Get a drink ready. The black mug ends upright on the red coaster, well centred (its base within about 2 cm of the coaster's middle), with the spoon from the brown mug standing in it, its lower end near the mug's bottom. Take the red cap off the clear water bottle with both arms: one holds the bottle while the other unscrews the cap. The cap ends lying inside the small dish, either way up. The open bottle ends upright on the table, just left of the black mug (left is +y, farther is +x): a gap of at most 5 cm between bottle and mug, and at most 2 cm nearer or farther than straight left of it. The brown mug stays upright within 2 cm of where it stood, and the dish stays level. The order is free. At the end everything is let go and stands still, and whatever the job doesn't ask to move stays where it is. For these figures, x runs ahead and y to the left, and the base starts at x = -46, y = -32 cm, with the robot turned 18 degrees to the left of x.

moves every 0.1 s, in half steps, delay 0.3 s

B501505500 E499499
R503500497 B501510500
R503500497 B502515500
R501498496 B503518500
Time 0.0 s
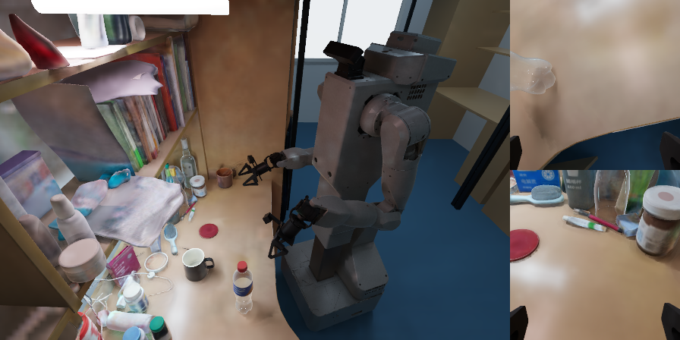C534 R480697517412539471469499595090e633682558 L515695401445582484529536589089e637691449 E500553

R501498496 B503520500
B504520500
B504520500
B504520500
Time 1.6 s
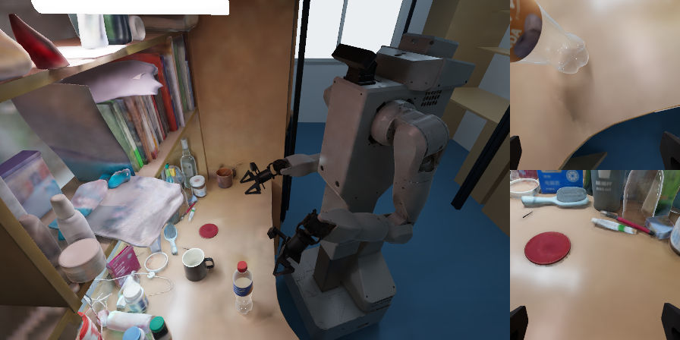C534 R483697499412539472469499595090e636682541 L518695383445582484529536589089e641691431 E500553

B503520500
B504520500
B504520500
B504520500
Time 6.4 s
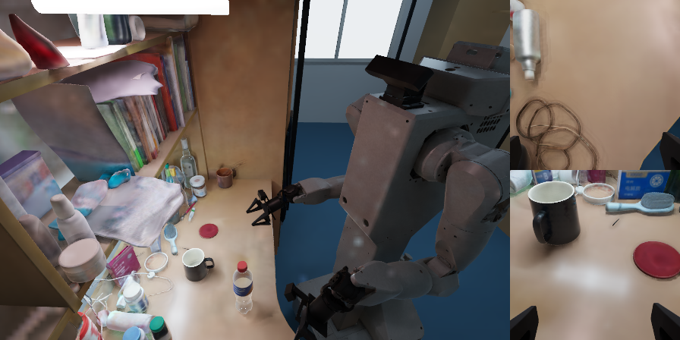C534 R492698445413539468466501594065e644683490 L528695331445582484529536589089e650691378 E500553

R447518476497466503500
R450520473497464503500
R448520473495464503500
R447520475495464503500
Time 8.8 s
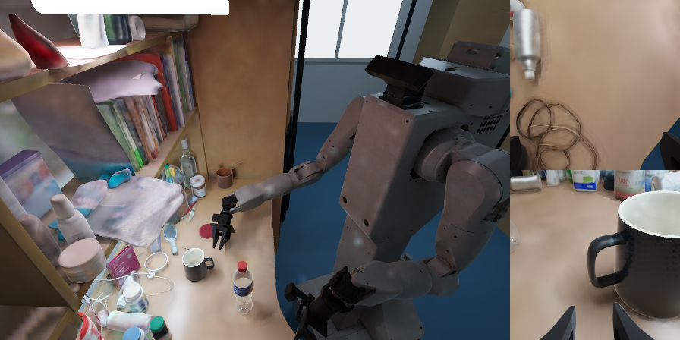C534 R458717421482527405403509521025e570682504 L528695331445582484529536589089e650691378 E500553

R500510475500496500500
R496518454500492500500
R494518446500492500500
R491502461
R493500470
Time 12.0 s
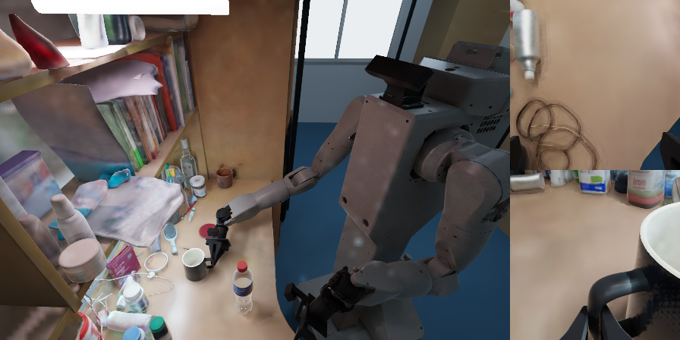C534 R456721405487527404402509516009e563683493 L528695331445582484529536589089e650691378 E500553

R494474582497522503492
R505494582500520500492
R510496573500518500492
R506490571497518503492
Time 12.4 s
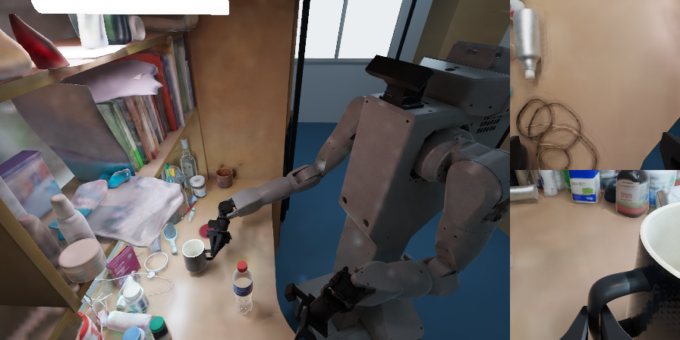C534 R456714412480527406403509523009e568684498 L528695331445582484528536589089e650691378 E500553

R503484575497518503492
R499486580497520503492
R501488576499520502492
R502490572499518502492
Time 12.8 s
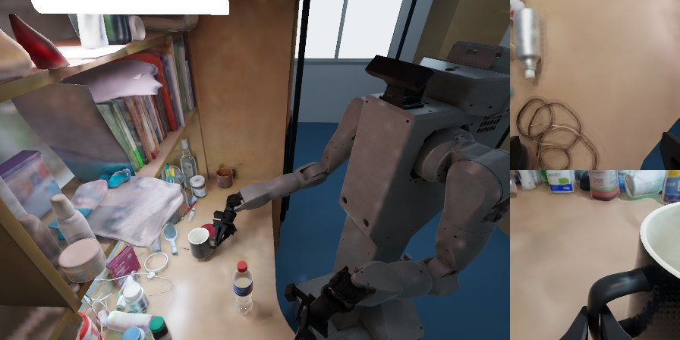C534 R457715426468528410407510536009e578684505 L528695331445582484528536589089e650691378 E500553

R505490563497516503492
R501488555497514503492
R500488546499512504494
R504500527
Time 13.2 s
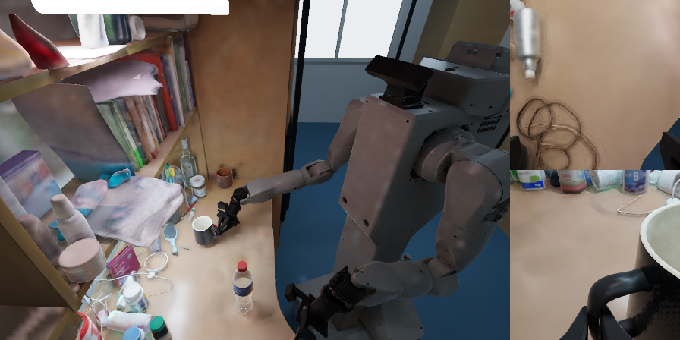C534 R458716441456529415413510549008e587684510 L528695331445582484528536589089e650691378 E500553

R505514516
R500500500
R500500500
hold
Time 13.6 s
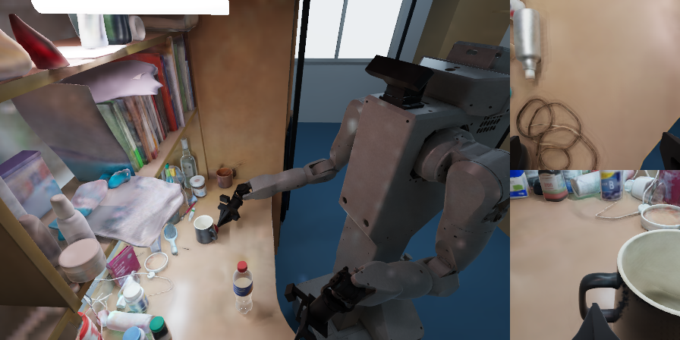C534 R457713449449526418417508555000e590684512 L528695331445582484528536589089e650691378 E500553

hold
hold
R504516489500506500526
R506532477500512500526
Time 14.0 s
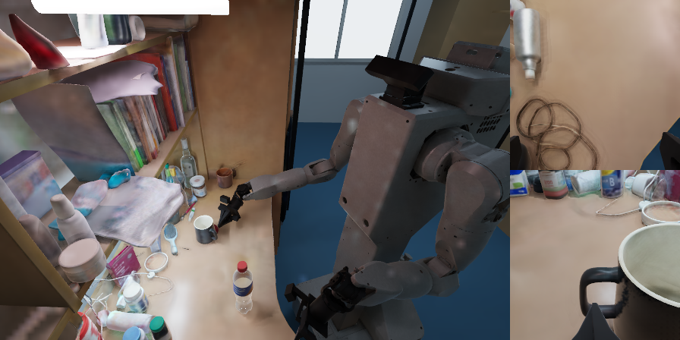C534 R457714449449526418417509555000e591684512 L528695331445582484528536589089e650691378 E500553

R503532465498510499520
R505530458499504497500
R493520470500504500500
R487504487
R487496489
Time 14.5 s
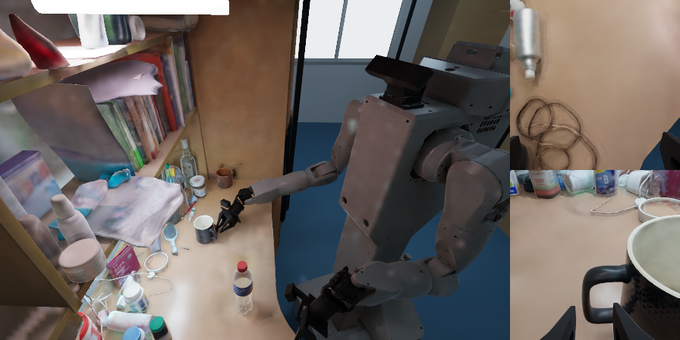C534 R457718444445526421420508559025e592686508 L528695331445582484528536589089e650691378 E500553

R489500488
R489502488
R490502484
R493502483
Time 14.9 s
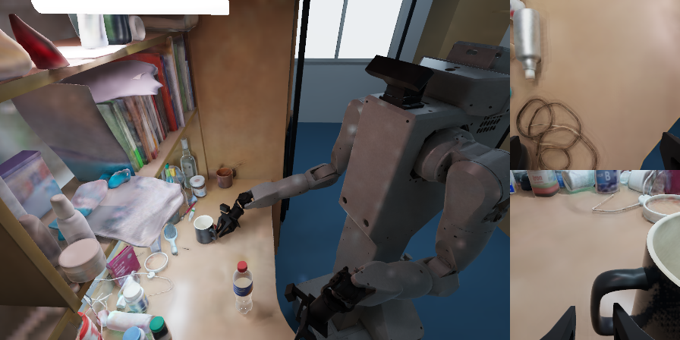C534 R455720441443526422421508560025e591687505 L528695331445582484528536589089e650691378 E500553

R490504486
R493502489
R496500494
hold
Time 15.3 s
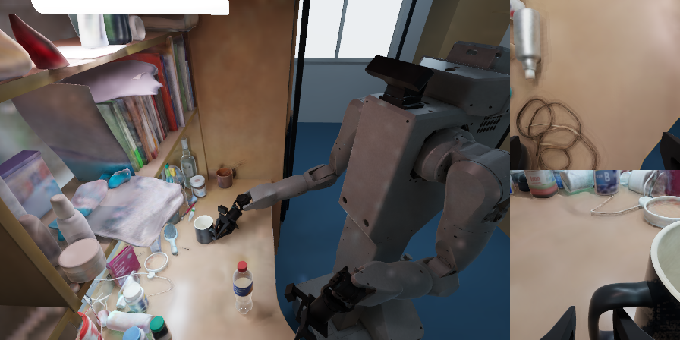C534 R453720439443526422421508560025e589687504 L528695331445582484528536589089e650691378 E500553

hold
hold
R501502498500500500475
R501502498498500499475
R501498498498500499488
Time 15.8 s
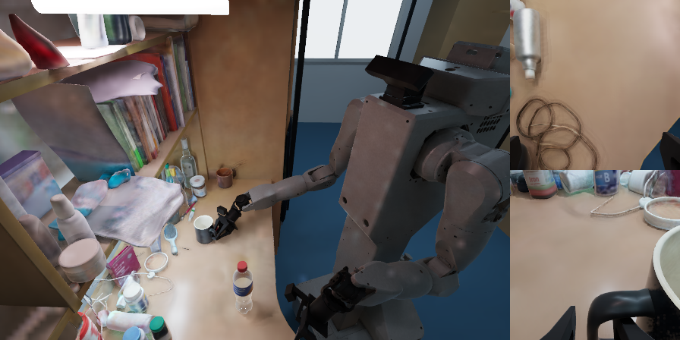C534 R453720438443526422421508561025e589687503 L528695331445582484528536589089e650691378 E500553

R498492499499500502492
R498494499499500502492
R498494499499500502492
R498494499
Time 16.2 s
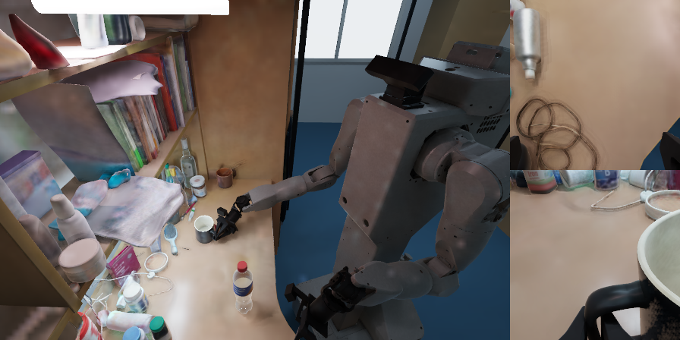C534 R453722438443527422421509561009e589687502 L528695331445582484528536589089e650691378 E500553

R500494500
R500496500
R498496499
R497496501
hold
R499484510
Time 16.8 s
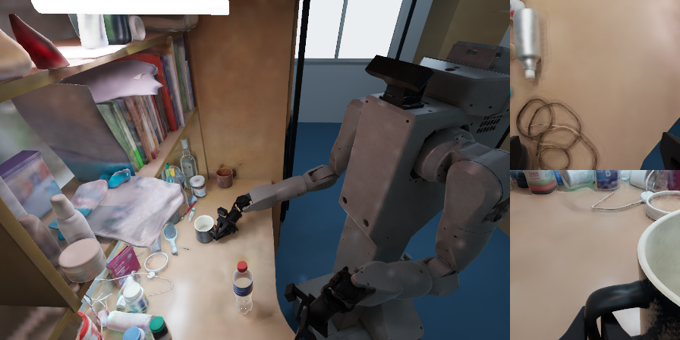C534 R453722438443527422421509561009e589687503 L528695331445582484528536589089e650691378 E500553

R502470520
R505476531
R506492540
R507506538
R507506530
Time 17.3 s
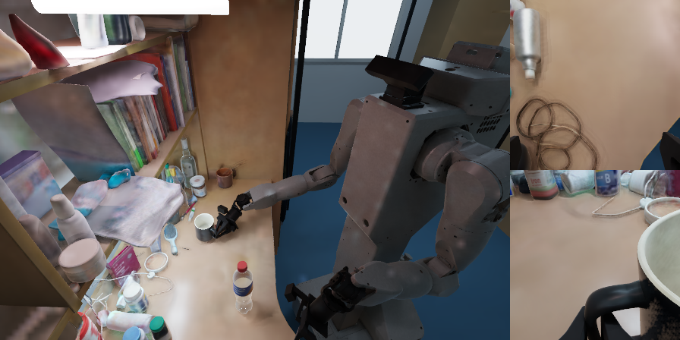C534 R454718439443526422421509561009e590687503 L528695331445582484528536589089e650691378 E500553

R504502514
R501504511
R501508511
R500514513
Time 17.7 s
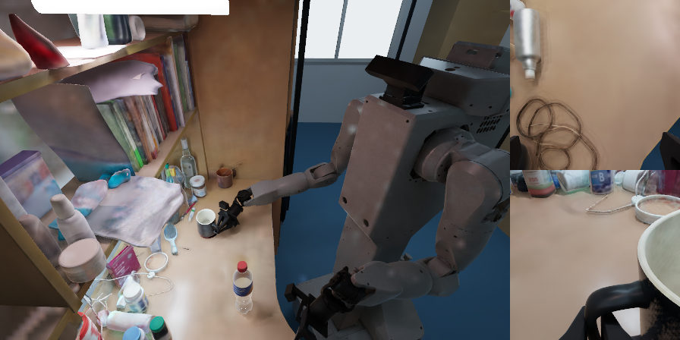C534 R455718444443527422421509561009e591686507 L528695331445582484528536589089e650691378 E500553

R500518513
R502518513
R501510511
R500504506
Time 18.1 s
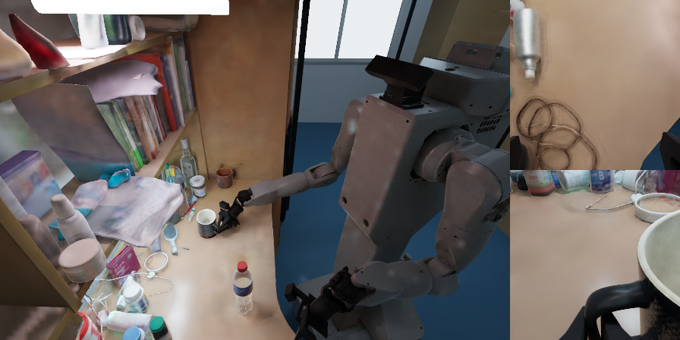C534 R455720445443526422421509561009e591686507 L528695331445582484528536589089e650691378 E500553

R500502506
R500504506
R500504506
R499502504
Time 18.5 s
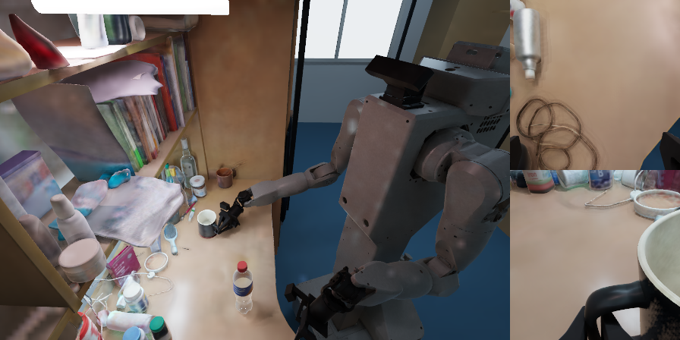C534 R455721446443526422421508561009e591686507 L528695331445582484528536589089e650691378 E500553

R499502504
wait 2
R499502502501500498518
R499502502501500498518
R500502500501500498515
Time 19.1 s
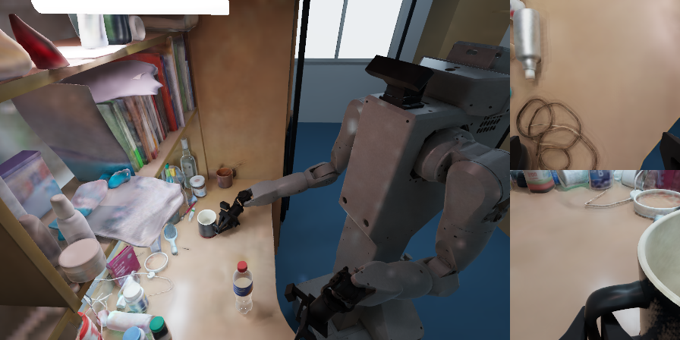C534 R455721447443526422421509560009e591686507 L528695331445582484528536589089e650691378 E500553

R506506494
R506506494
R506506496
R503504499
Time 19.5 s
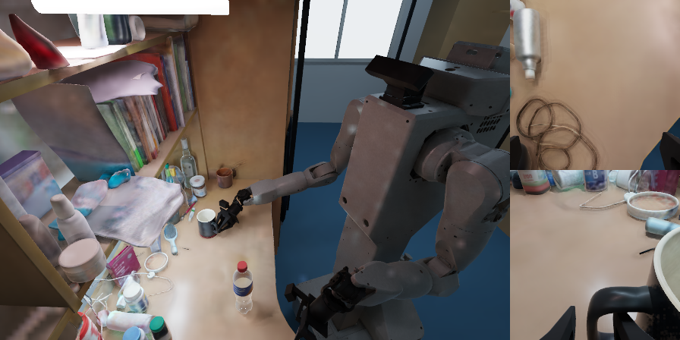C534 R454720448442526423421508561025e591686508 L528695331445582484528536589089e650691378 E500553

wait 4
R518492523 L496502505503502503500
R535484547 L493504508508506507500
R535488547 L493504508508504507500e490498539
R529474541 L492508510510504508500e489496541
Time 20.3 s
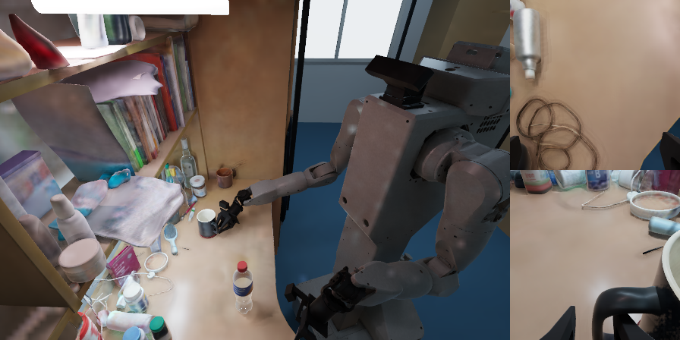C534 R454720447443526422421508561025e592686508 L528695331445582485529536589089e650691379 E500553

R527450528 L487508519513506511500
R530430524501500503500 L487510521515510513500
R518460521 L494508504506504506500
R518462508 L495508509508504507500e512500489
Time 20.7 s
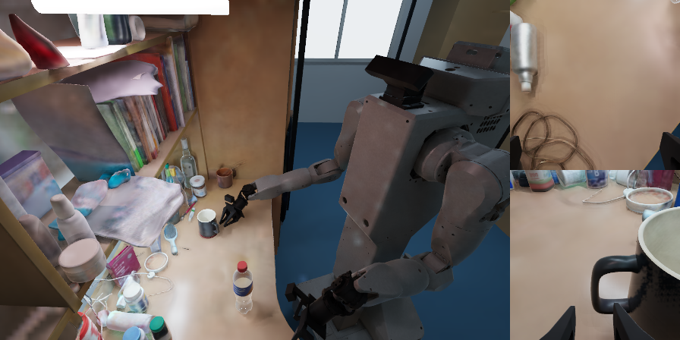C534 R461716455443526422421509561025e598684513 L526695333440579492530532590089e648691384 E500553

R521450494502502501500 L489506515511506510500e515500486
R526426490 L491510516513510513500
R518448495 L496512505506506506500
R525466483502502501500 L494510506510504508500e514500483
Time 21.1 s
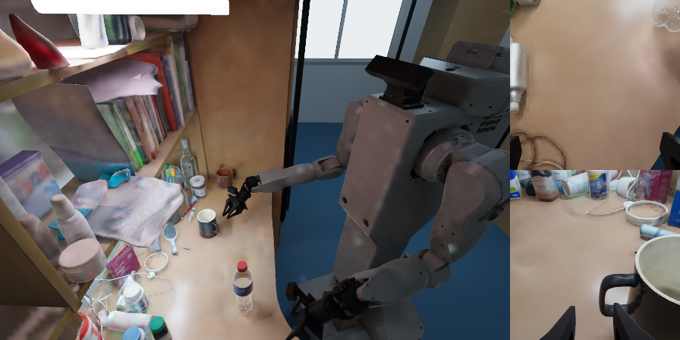C534 R465706458443527423421508561025e603682518 L523695335434575501532528591089e648691386 E500553

R535468465 L489506513513506511500e516500478
R547460452502502501500 L491510516513510511500
R535472463 L496512505506506506500
R533482464 L493508508508504507500e513500481
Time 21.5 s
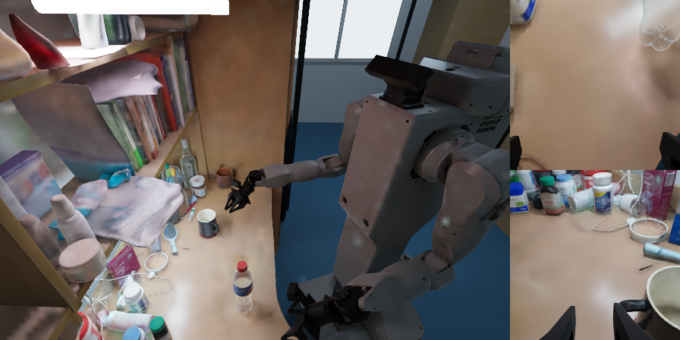C534 R468695455441527424422507562025e607682519 L521696338428569510534523591089e650691384 E500553

R535484457504502501500 L489506513511506512500e516500478
R545476447 L491510514511510512500
R538482455 L496512505508506507500
R531484464499504502500 L493508508510504508500
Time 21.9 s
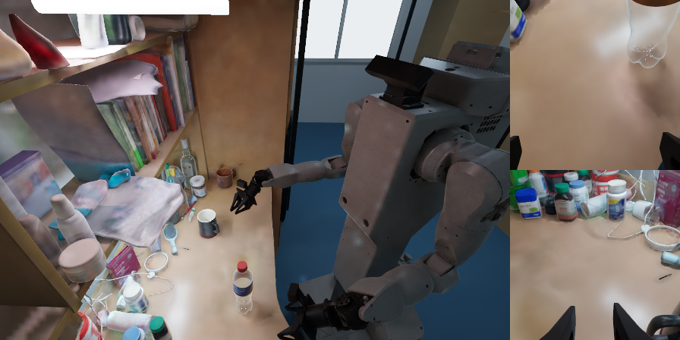C534 R475689447440527425423506563025e612682517 L519697340424563518537519591089e652691382 E500553

R534482459 L487506515511506510500e508500482
R548478444 L486508517513508513500e510500476
R538484454500500500500 L494510506508508507500
R528484465 L495510503508506507500
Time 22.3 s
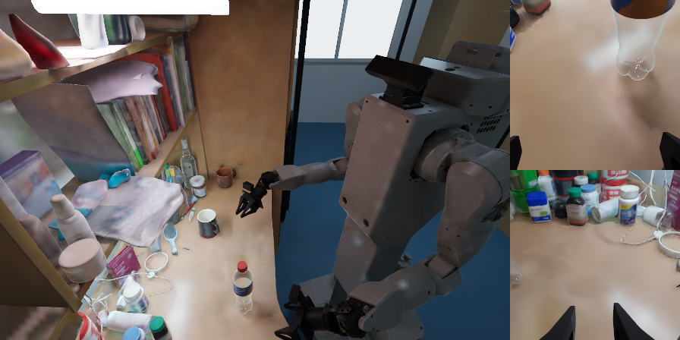C534 R482685438439527425423504564025e617683514 L517698342421556526540515590089e653691380 E500553

R530478459 L490506511511506510500
R543474445502502501500 L488506517513508513500e502500486
R536480455 L490504511510506509500e505500478
R528484461 L492508506508506509500
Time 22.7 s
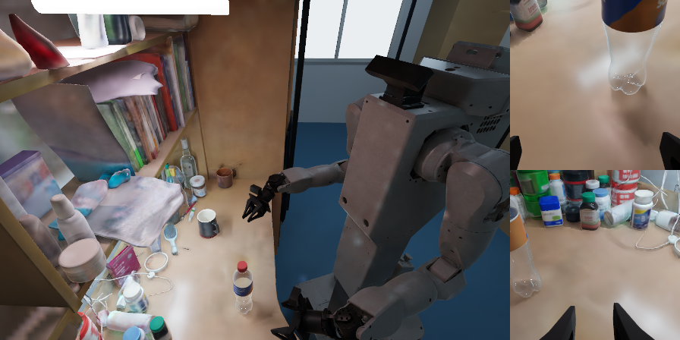C534 R490682429439528426424503565025e622684511 L516700344419549533544512589089e654691377 E500553

R525482456503504503500 L489508507510508509500
R534478442 L487506513513508511500
R526476452 L488502511510506509500e496500486
R512480458 L488502511510506509500e499500483
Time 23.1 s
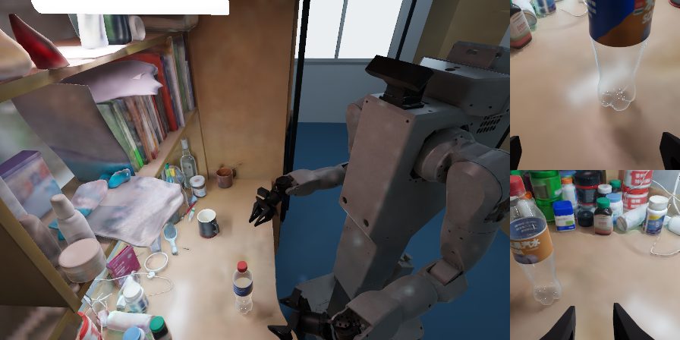C534 R497679419438528427424502565025e626684507 L514701347418540541547509588089e654691376 E500553

R508480448503504503500 L490506511511508510500
R515478429 L488508511513508513500
R511480447 L491504510510506509500
R492482453499504502500 L489504509510506508500e494502487
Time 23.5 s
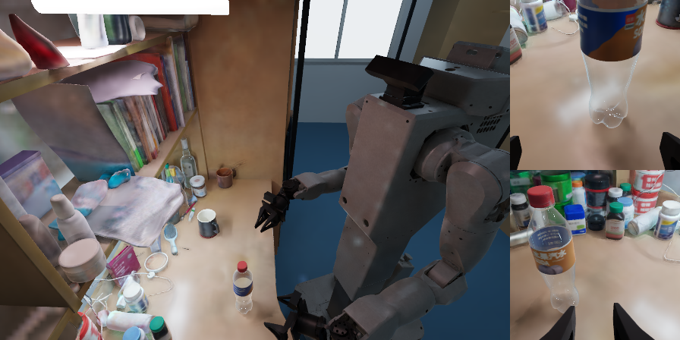C534 R502676409438529428425501566025e627685502 L512701350417530547551505586089e653691374 E500553

R481486450501506503500 L488502511511506510500e493502483
R482484438 L489506509510506509500
R484486446 L492508506506506508500
R485492474 L494502506504504506500
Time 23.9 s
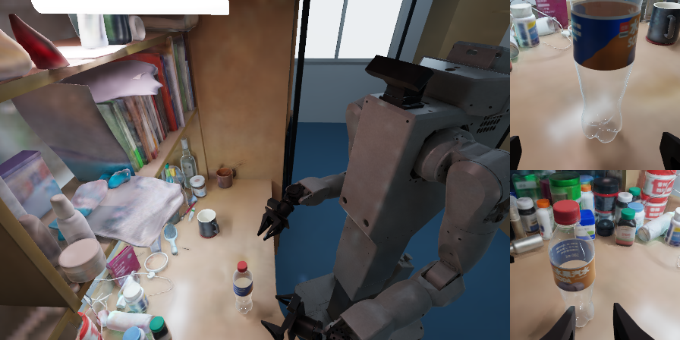C534 R504673397437529428425501566025e625688494 L510702352418520553555502584089e651691374 E500553

R487496481501502503500 L494500506505504504500
R488496479 L496498507505504504500
R489500475 L494500504e501500485
R488494477 L496500505503502503500e503500484
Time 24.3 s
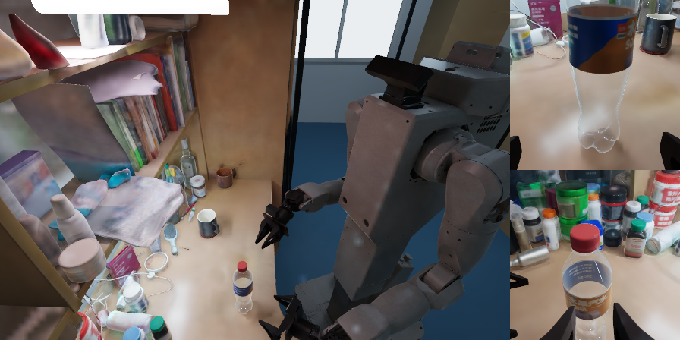C534 R502671388437528428425501566025e620690487 L508703353419514556557501582089e649692372 E500553

R488494484 L497502503
R492496487502502501500 L499502497
R492498487 L496500499501500503500
R492498487 L496498499
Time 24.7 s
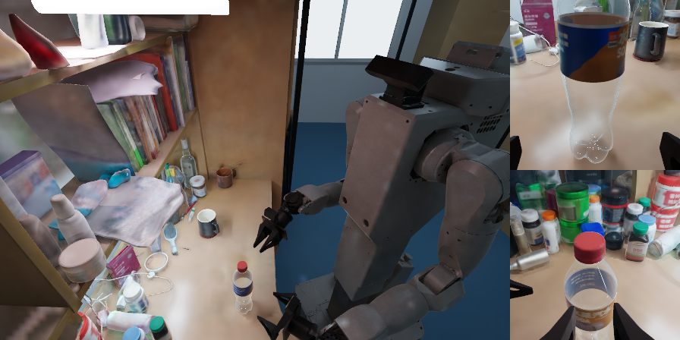C534 R501671384437528428425500566025e618691484 L508703355420511559559500581089e649692371 E500553

R493498489 L496500501503502503500
R494498494
R494498498
R496498501
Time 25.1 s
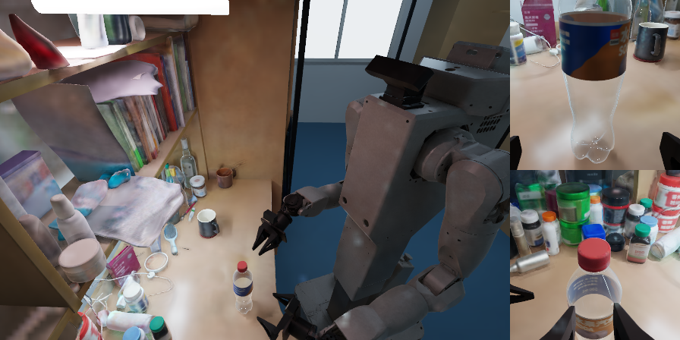C534 R500671381436529428425500566025e617691481 L507703355420509559559500581089e648692370 E500553

hold
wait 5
R488502486500502500530 L479502518
R476504471500502500530 L457506536
R467504460500500500518 L440506550
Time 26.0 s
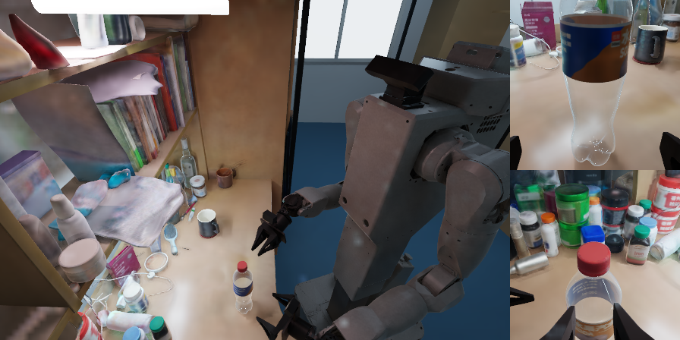C534 R499670381436529429426499567025e615691479 L507703355420508559560500580089e647692371 E500553

R466500464 L440500550
R469500471 L450500536
R476500476 L462504527e480500491
R488500484 L479504514e494500481
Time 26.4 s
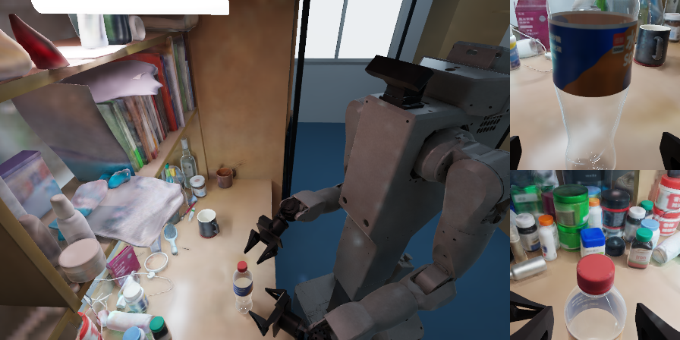C534 R495671375436529429426499567055e612692475 L500705361420508560560500580089e643692372 E500553

R491500489 L485504514
R491502489 L484504503
R491504489 L482504509
R491502489e482500503 L482500511
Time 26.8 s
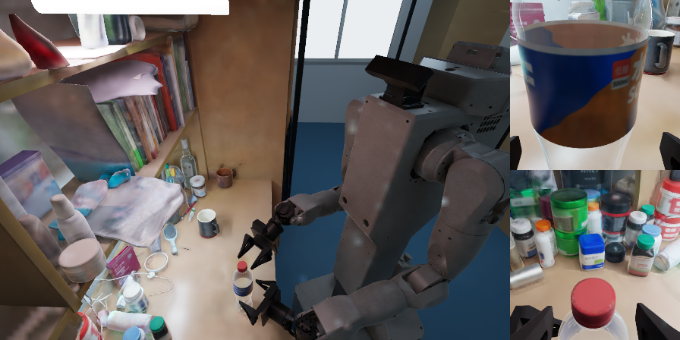C534 R491671371435529429426499567055e607692471 L493705368420508560560500580089e638692372 E500553

R492500491e481500506 L485502514e495500488
R494500492 L485502514e497500484
R491502495 L488502511
R491504495 L489504501
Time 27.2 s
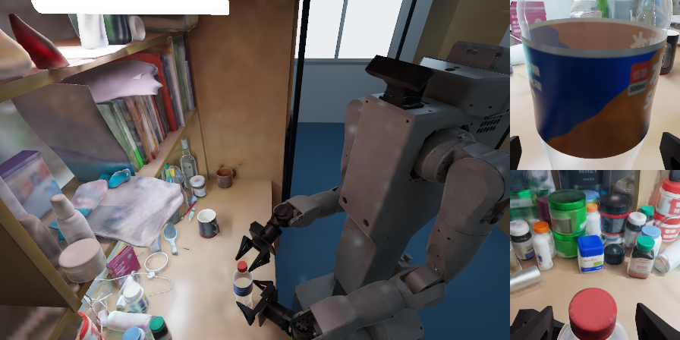C534 R489672369435529430426499568055e606692470 L490705368420508559560500580089e636692371 E500553

R494502498 L492502499
L496502501
hold
hold
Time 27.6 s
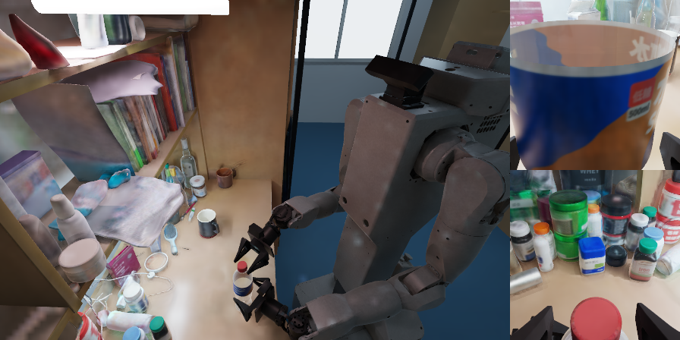C534 R488672368435529429426499567055e603692470 L488705371420508560560500580089e635692370 E500553

R500500500500500500460 L500500500498498499460
R500500500500500500460 L500500500498498499460
R500500500500500500460 L502502501500500500460
R500500500500500500470 L500502500500500500460
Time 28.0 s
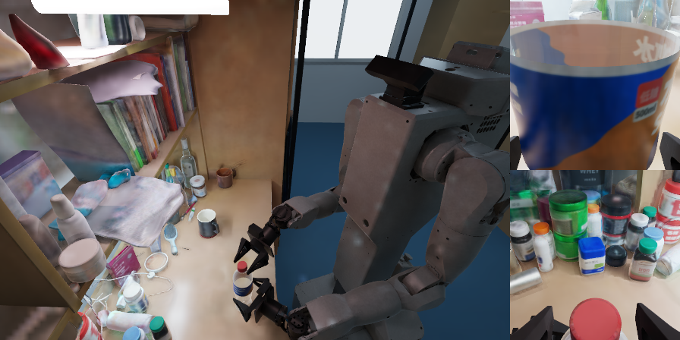C534 R488672368435529429426499567041e603692470 L487706370420508559559500580076e635692370 E500553

R500500500500500500470 L500500500500500500460
R500500500500500500470 L500498500500500500460
hold
hold
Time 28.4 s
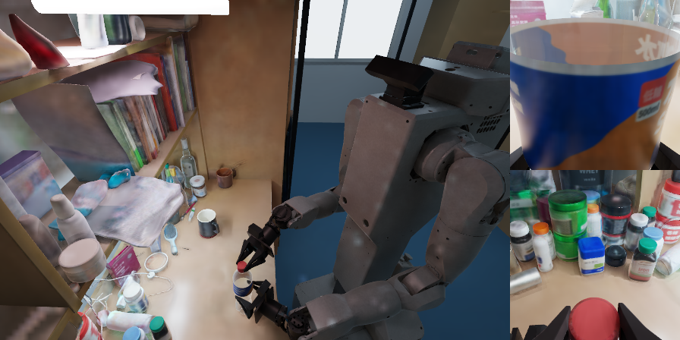C534 R488672368435529430426499567031e603692470 L487706370420508559559500581063e635692370 E500553

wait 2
R500500500500490500490
R503500499500482500490
R503500499500468500490
R502500501500462500490
R502500501502458501490
R500500500501460503490
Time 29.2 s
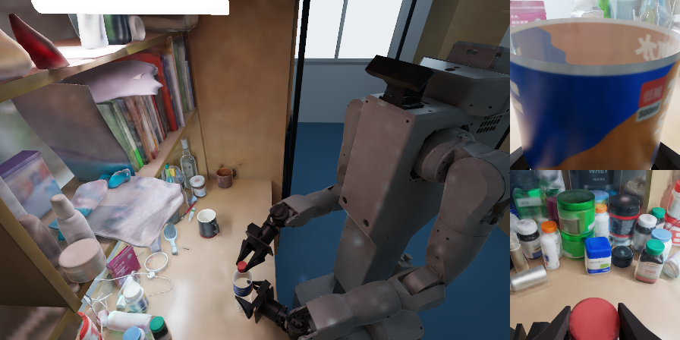C534 R488672368441529425421500561031e599692473 L487706370420508559559500581063e635692370 E500553

R500498500501460503490
R502498501502460501490
R500498500502458501490
R500498500499458502490
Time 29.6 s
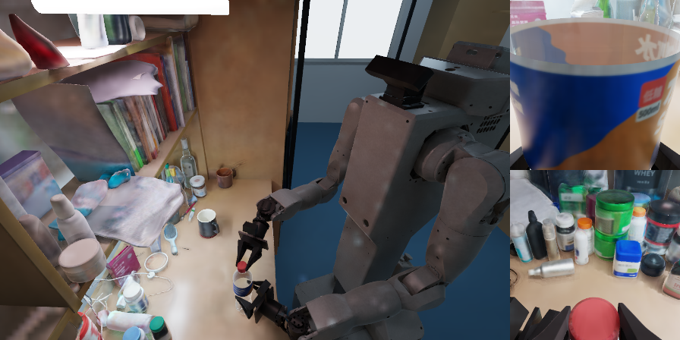C534 R488672367467529410406499534031e583690485 L487706370420508559559500581063e635692370 E500553

R500498500499460502490
R500498500502460501490
R499498502502460501490
R500496500500460500490
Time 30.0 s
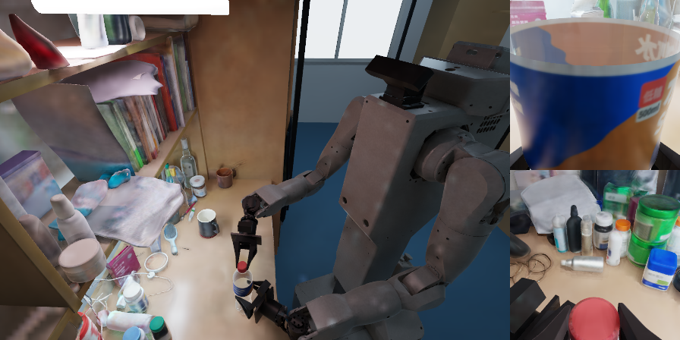C534 R489672367491529405400499509031e570686490 L487706370420508559559500581063e635692370 E500553

R500498500499460502490
R500496500499460502490
R500496500502458501490
R500496500502460501490
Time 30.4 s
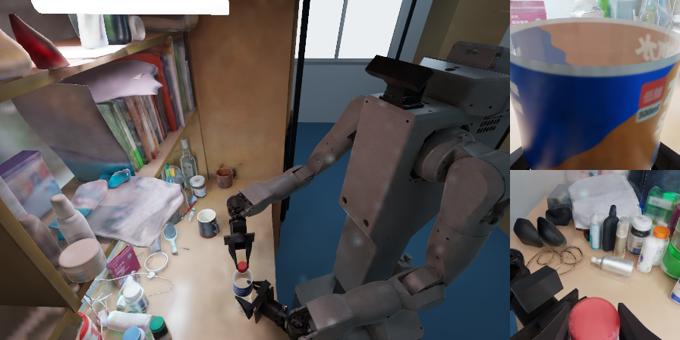C534 R490672367521529407403499478031e554679491 L487706370420508559559500581063e635692370 E500553

R500496500500460500490
R497496501500460500490
R499496497500460500490
R501496496500460500490
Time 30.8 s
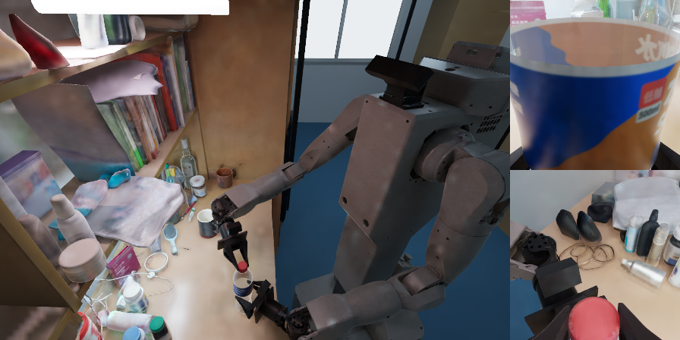C534 R490671368547530417413499451031e542672486 L487706371420508559560500580063e635692370 E500553

R501492496500464500490e440452470
R499490496500470500490e442448479
R496472499501482503490
R493448502501494503490 L501502504
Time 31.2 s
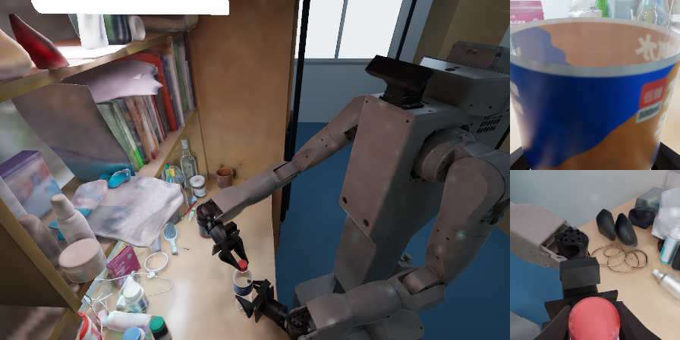C534 R491671368566529430427500431031e534667480 L487706371420508559560500580063e635692370 E500553

R497462501e480478517
R499486504e486484518
R496500507
R494502504
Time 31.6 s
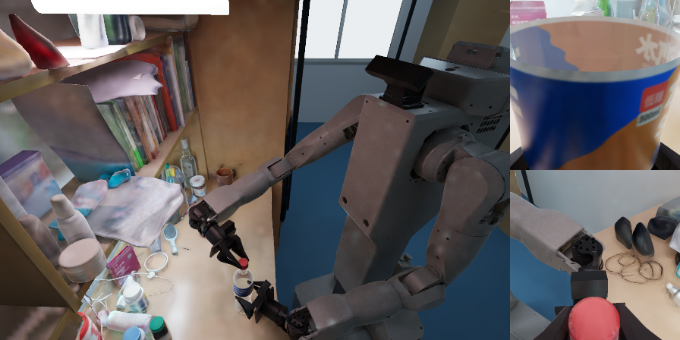C534 R492665367573529438436499423031e527660478 L487706370420508559559500581063e635692370 E500553

hold
hold
hold
R481500506502512501490
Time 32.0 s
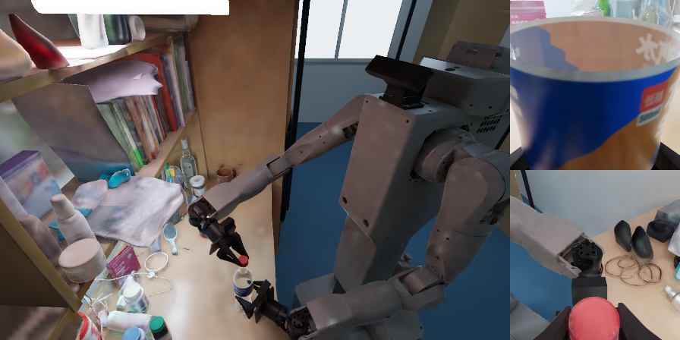C534 R491664367573529438436499423031e525658480 L487706370420508559559500581063e635692370 E500553

R463498515504522499490
R446498529507532498490
R438498535509536497490e498486565
R440506535509538497490e502488566
R441512538509538499490
R440512535507540498490
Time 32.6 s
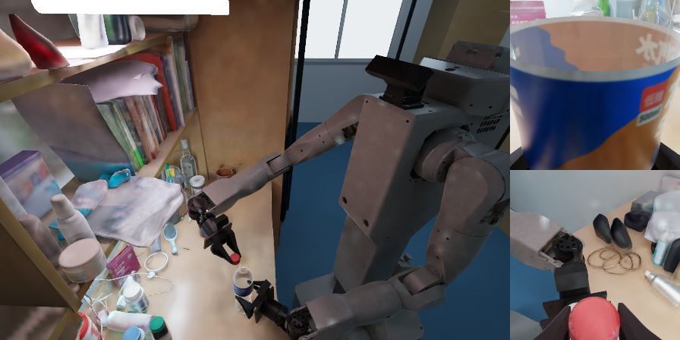C534 R483663369562531427423502436031e526658485 L487706370420508559559500581063e635692370 E500553

R449526534508538496490
R454538531510536495490
R457540530509536497490
R455540529508538496490
